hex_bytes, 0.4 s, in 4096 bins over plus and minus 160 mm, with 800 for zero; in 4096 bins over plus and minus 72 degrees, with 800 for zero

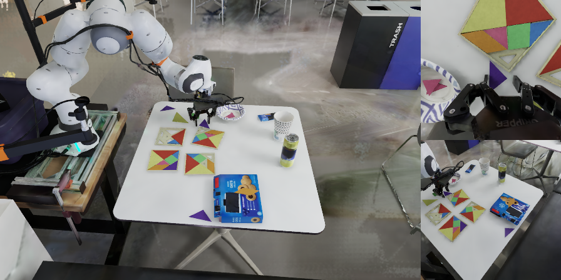R -41 908 1186, 0 100 0, -95 0 -30, 61. Camera 920, 0 65 76, 100 0 0

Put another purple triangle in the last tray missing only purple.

7FD8037FD8008008004F7
